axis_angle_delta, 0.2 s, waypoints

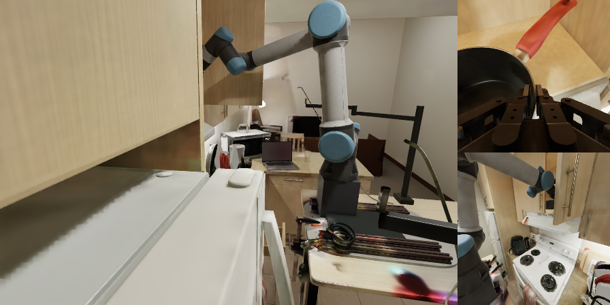R 708 -94 889, 74 -23 -64, -34 -94 -5, 6. Camera 254 1135 883, 19 -95 -26, -98 -19 0

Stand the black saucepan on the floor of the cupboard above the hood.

position: 7.0 -0.3 -1.0; rotation: 0.12 0.99 0.04 0.4; gripper: 0.0
